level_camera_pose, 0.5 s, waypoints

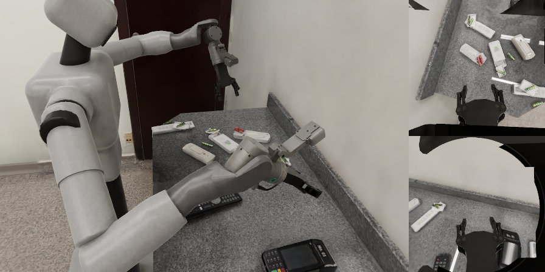R 272 520 547, 72 60 35, 45 -1 -90, 72. L 106 537 1086, 28 86 -43, -90 8 -43, 72. Camera 666, 0 56 83, 100 -1 0
R568630387572560535545499410072 L527634521528586457410508457072

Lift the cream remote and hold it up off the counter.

L521636503490595471404499529072
